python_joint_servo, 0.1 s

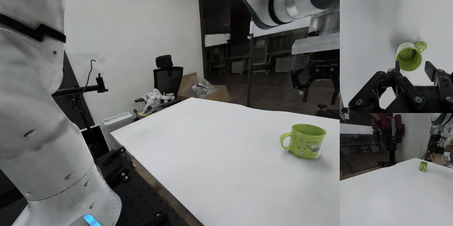R joints -18 29 -9 -99 4 130 -28, 602 -305 215, 1 -4 -100, 1 100 -4, 53. Camera 38 -309 399, 58 72 -38, 73 -67 -15
arm.servo_j([-0.320, 0.510, -0.161, -1.732, 0.076, 2.269, -0.491])
arm.gripper.move(0.053)

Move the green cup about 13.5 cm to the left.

arm.servo_j([-0.367, 0.665, -0.138, -1.544, 0.110, 2.212, -0.542])
